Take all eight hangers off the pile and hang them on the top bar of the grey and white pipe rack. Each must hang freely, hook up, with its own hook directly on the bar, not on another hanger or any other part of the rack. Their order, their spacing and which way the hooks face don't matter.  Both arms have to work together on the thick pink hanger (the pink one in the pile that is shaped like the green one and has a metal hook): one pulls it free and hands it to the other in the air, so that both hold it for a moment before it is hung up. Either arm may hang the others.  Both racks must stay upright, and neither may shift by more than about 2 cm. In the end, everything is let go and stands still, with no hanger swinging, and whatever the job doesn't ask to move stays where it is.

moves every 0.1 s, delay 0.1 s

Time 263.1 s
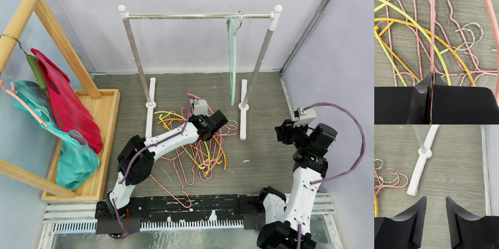C562 R597684346488543590599501513034 L512713357486574566598504517004

L501481503504499497497
L501482504504499497497
L502484504504499497497
L501488504503499497497
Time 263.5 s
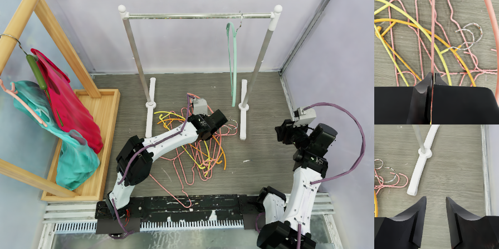C562 R597684346488543590599501513034 L512711357486573567598502517004

L500495503
L500499502
L500502502
L500502502
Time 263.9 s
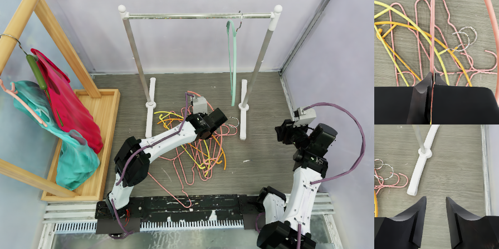C562 R597684346488543590599501513034 L512708357488572568598500518004

L500502502
L500502502
L500502502
L500502501
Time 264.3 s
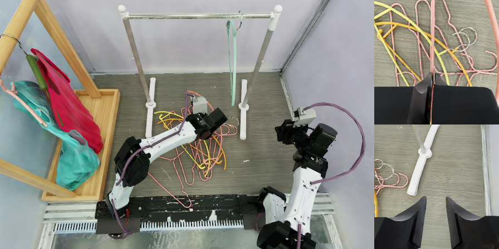C562 R597684346488543590599501513034 L512708357487572568598500518004

L501503501
L501503501
L501503501
L500503500
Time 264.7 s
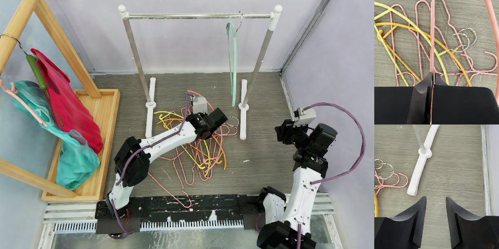C562 R597684346488543590599501513034 L512708358488572569598500518004

L500503500
L500503499
L499503499
L499503499
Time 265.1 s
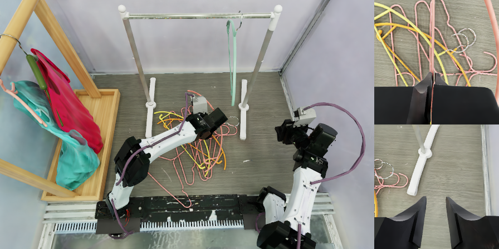C562 R597684346488543590599501513034 L512708358488572569598500518004

L499503500
L499503500
L500503499
L500503499
